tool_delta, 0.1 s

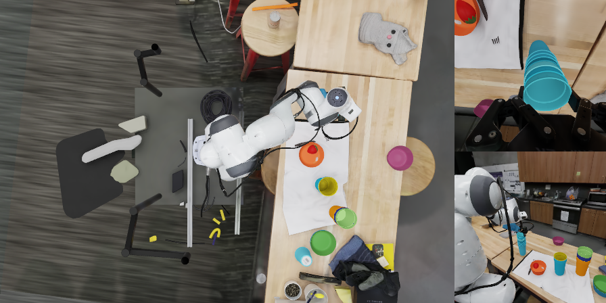R 461 1813 199, 29 96 2, 0 -2 100, 75. Camera 2015, -2 100 0, 100 2 0

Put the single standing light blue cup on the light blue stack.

R500500500500500500465
